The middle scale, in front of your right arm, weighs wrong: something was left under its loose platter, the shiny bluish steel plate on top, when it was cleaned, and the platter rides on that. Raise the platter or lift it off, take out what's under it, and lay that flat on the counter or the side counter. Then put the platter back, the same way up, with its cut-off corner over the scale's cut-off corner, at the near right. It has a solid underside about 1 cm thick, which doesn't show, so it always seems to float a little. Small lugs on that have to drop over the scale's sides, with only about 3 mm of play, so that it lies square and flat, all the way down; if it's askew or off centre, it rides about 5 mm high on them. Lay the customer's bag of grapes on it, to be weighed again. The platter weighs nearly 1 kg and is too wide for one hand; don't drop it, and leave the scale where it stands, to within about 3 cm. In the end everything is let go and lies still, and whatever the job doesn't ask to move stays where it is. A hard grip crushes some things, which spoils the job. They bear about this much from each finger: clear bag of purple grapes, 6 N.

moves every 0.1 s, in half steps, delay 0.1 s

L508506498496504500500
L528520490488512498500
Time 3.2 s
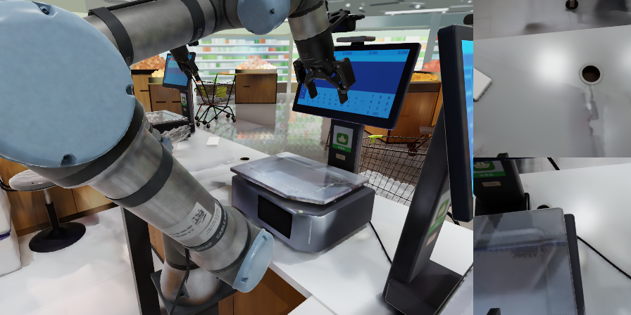C520 R557526420539588527554502416088 L451526585539588526554501416088

L560544477474526496500
L596568457456544494500
L633590433438558489500
L663608403422572485500
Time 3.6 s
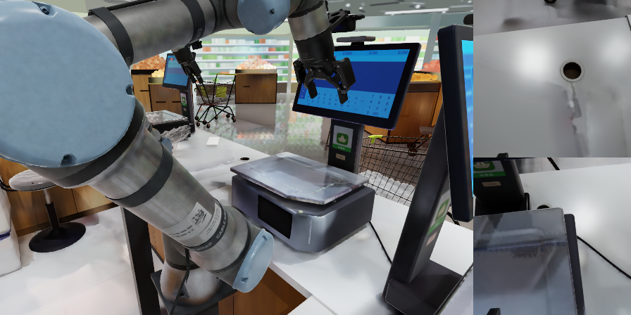C520 R557526420539588527554502416088 L457531583542590513546492411088

L687618374408578481500
L649592393426562485500
L657594371416562483500
L663596351408560483500
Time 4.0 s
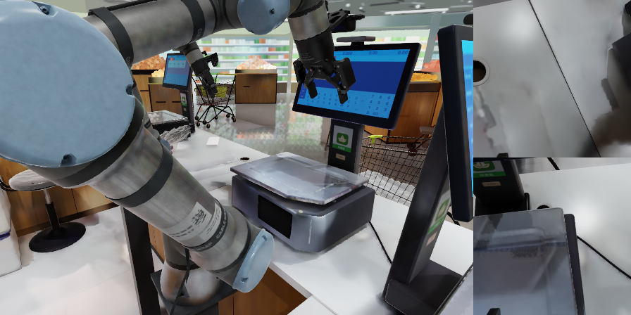C520 R557526420539588527554502416088 L477544570545584470517459410088

L682606326394560483500
L643584357414544487500
L649590345410538491500
L649598337408530497500
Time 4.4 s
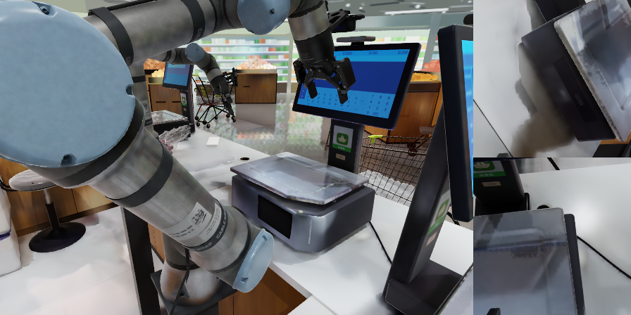C520 R557526420539588527554502416088 L497556552538562431493427431088

L658616321404526503500
L623596357424518503500
L619610353428512509500
L611620353434506515500
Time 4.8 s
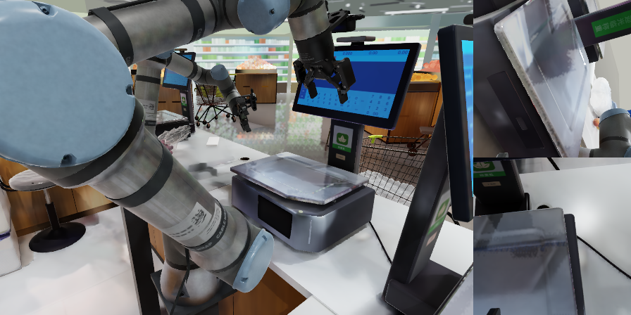C520 R557526420539588527554502416088 L514568533529531409487408464088

L607634349438502519500
L595638355446500524500
L577628373458498524500
L555602402470498520500
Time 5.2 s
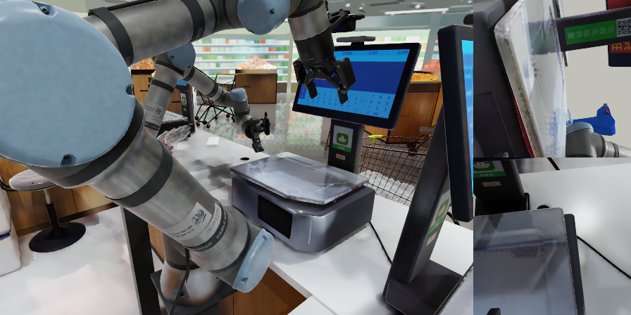C520 R557526420539588527554502416088 L525580518526511404492401487088

L535568436482498514500
L520540462490500508500
L510522480494500504500
L506510490
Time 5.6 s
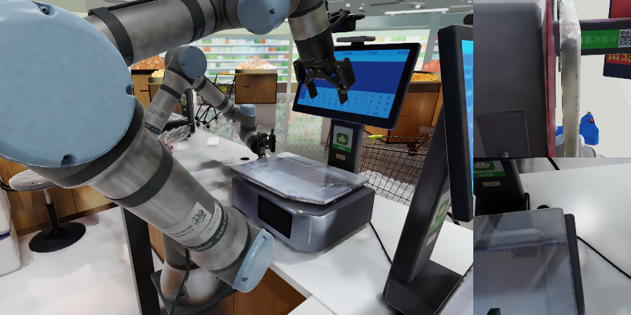C520 R557526420539588527554502416088 L532592506526501403500400499088

L502506496
hold
hold
hold
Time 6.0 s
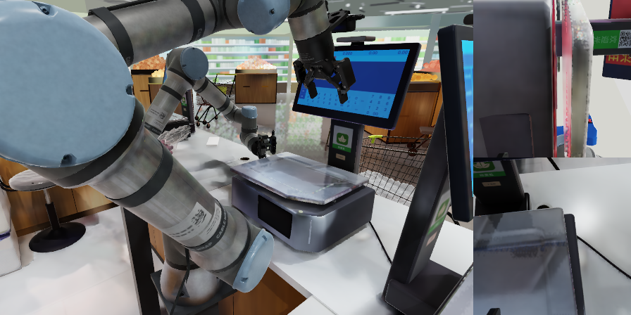C520 R557526420539588527554502416088 L532593505526500403500400500088

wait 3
R500502500
R504506502496496500500
R508512504494490500500
R514522508488484498500
R520532510484476498500
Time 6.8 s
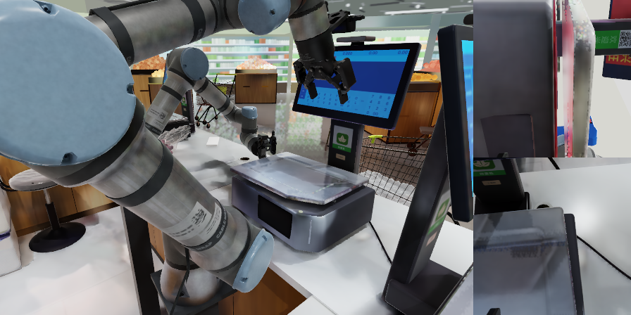C520 R558526420539588527555501416088 L532593505526500403500400500088

R524542514480470498500
R530552514476464498500
R534562516472456500500
R538570516470450500500
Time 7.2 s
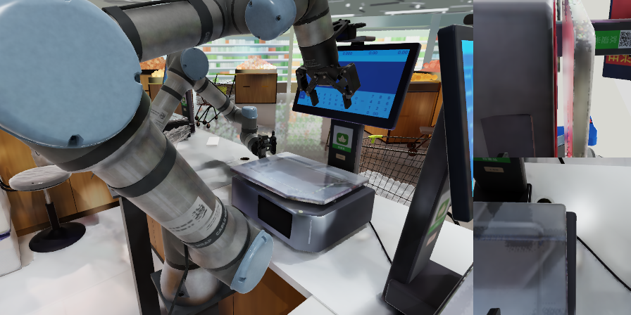C520 R560531421537590524564494424088 L532593505526500403500400500088

R542580516468446500500
R544586514466440502500
R546594512464436502500
R546600510464432504500
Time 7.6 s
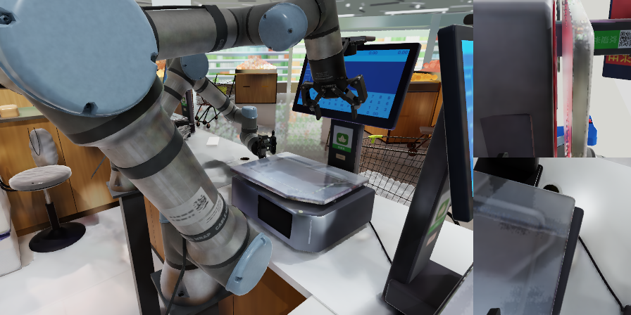C520 R565540423532593520580485441088 L532593505526500403500400500088

R546606506464430506500
R546612502466428508500
R544616498468426510500
R542618494470424510500
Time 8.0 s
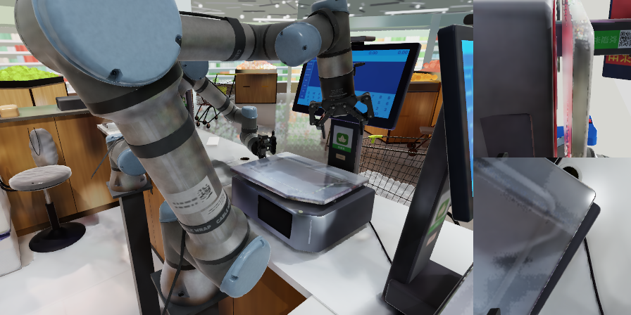C520 R571553424525596514593480469088 L532593505526500403500400500088

R540618492472424512500
R536618488474424514500
R532618486476426514500
R528616482478428514500
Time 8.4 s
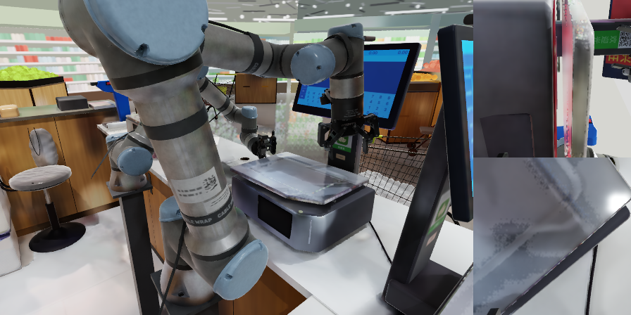C520 R576567424517598508598482502088 L532593505526500403500400500088

R524612480482430514500
R522606478484434516500
R518600478486438516500
R514592478490444514500
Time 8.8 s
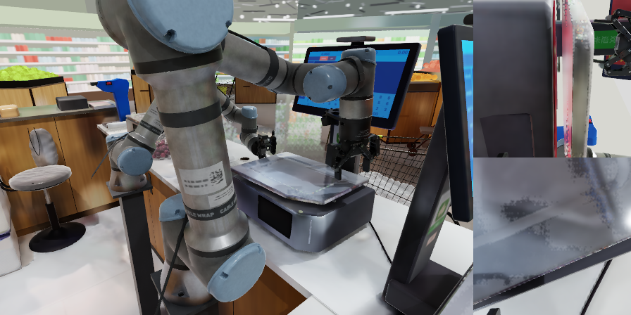C520 R579580421510599504594490532088 L532593505526500403500400500088

R512584480492450514500
R508574480494456512500
R506562484494462510500
R504550486496470508500
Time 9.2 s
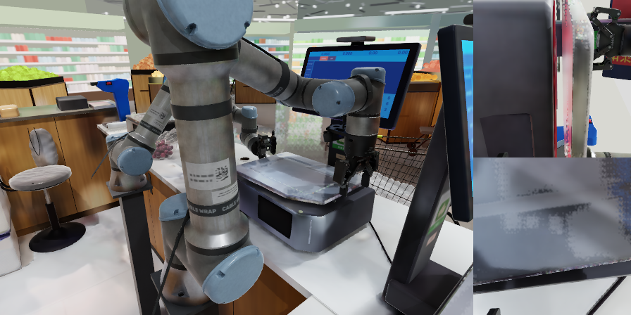C520 R581590419503600501585497552088 L532593505526500403500400500088

R502536490498478506500
R502524494498486504500
R500514496500492502500
R500508498
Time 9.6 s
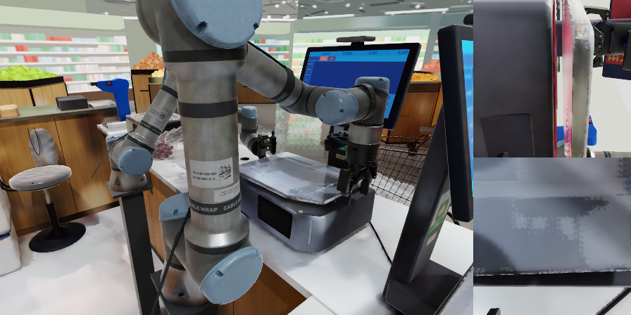C520 R581595418501600500579499561088 L532593505526500403500400500088

hold
hold
hold
hold
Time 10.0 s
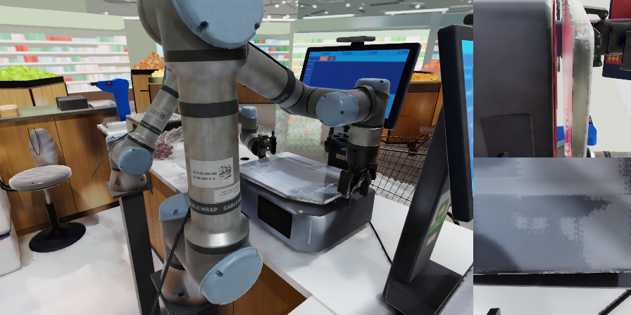C520 R581596418500600500579500562088 L532593505526500403500400500088

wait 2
R498498500
R496498502498502500500
R496500502
R494500504
R494498504500502500500
R492498504
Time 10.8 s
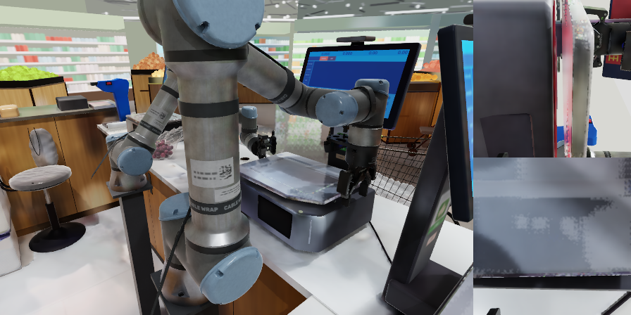C520 R581596418500600500579500561088 L532593505526500403500400500088

R492498504500504500500
R492498504
R492500504
R492500504
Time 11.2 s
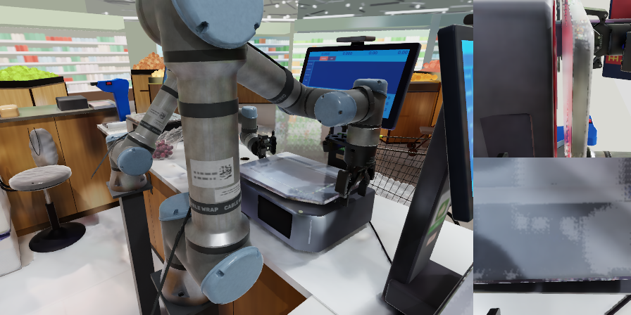C520 R580596418500600500580500560088 L532593505526500403500400500088

R492500504500502500500
R492498504
R492498504500504500500
R492498504
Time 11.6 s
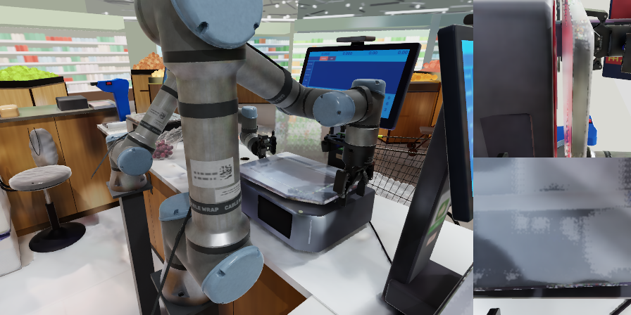C520 R579596419500600500580500560088 L532593505526500403500400500088

R492498504
R494500502
R496500502
hold
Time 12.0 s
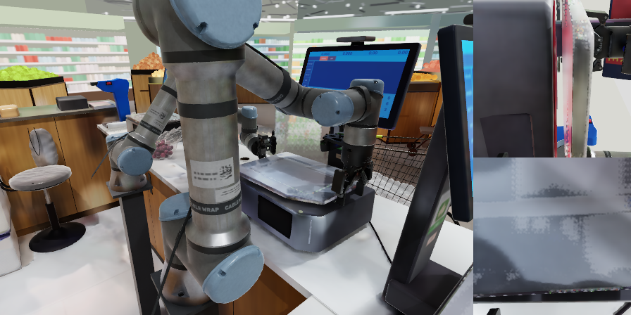C520 R578596419500600500581500559088 L532593505526500403500400500088

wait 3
R494498512
R486498520
R480498530
R476498534
R480498528
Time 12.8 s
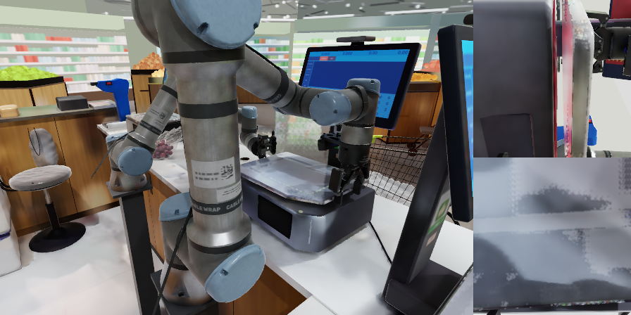C520 R576596421500600500581500558088 L532593505526500403500400500088

R478498530
R478498532
R474498536
R474500538
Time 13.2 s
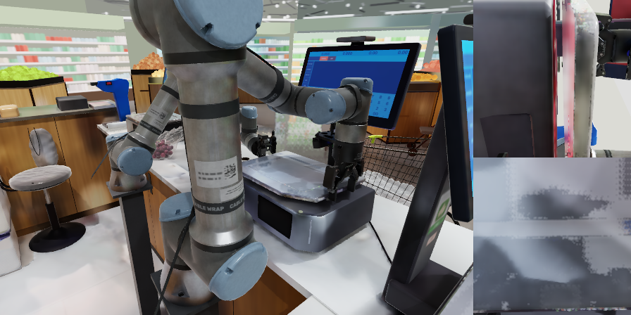C520 R574596425500600500581500558088 L532593505526500403500400500088

R478500530
R486454518
R494410506
R488382508502516500500
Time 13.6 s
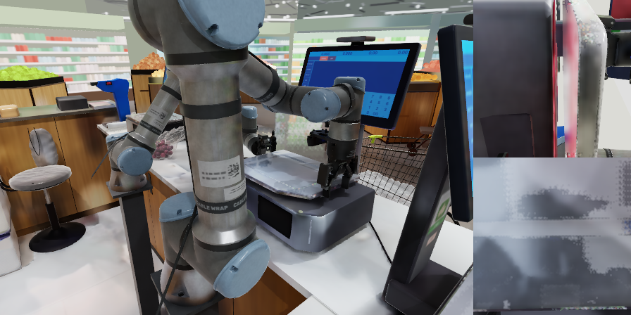C520 R571594428500600500581500558088 L532593505526500403500400500088

R478368514502530500500
R466368522504544500500
R458370526504552500500
R454372530504558500500
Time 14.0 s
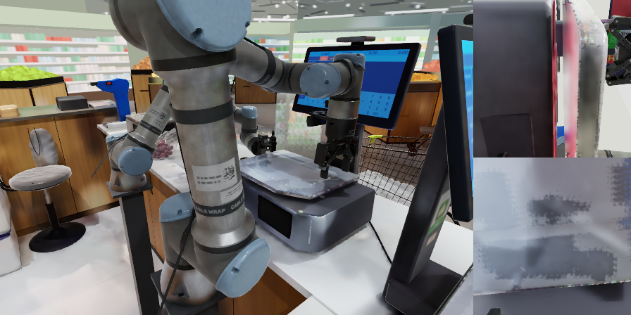C520 R569580430500600501587500550088 L532593505526500403500400500088

R452374532506560500500
R450374532506562498500
R450376532506562498500
R450376532506562498500
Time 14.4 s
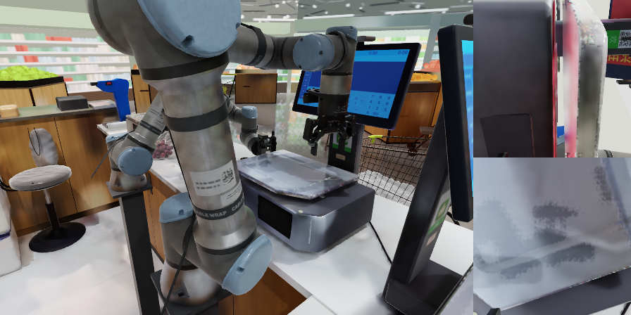C520 R563565434501600503596499527088 L532593505526500403500400500088

R450376532506562498500
R450374532506562500500
R450374532504562500500
R450374532504562500500
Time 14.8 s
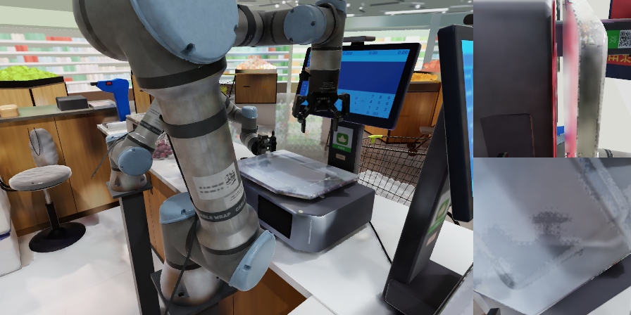C520 R557550438502600505600498501088 L532593505526500403500400500088

R450374532504562500500
R450374532506562498500
R450374532506562498500
R450374532506562498500
